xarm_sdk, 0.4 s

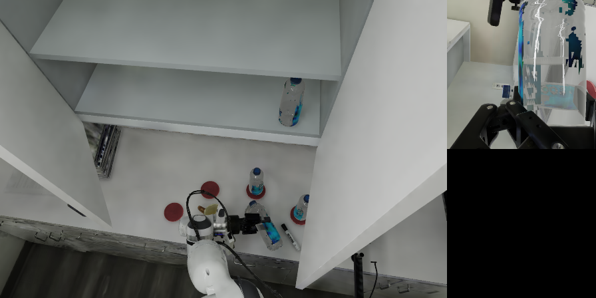R 509 -78 174, 9 -99 -11, -16 10 -98, 65. Camera 148 -2 1408, 49 8 -87, 4 -100 -7
arm.set_servo_cartesian([509.4, -77.8, 173.8, -96.5, -8.7, -174.0])
arm.set_gripper_position(626)

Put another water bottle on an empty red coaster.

arm.set_servo_cartesian([553.7, -35.0, 184.8, -102.4, 7.7, -174.3])
arm.set_gripper_position(239)
